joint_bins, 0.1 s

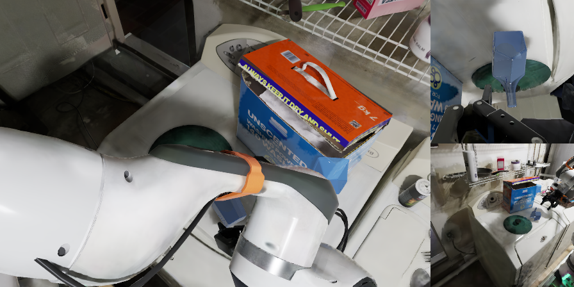R joints -25 4 -21 -127 38 103 -135, 405 -208 121, 18 66 -73, -95 32 5, 88. Camera 195 -335 801, 39 36 -85, 68 -73 0

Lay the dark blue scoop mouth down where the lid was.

127 130 128 129 128 126 126 255
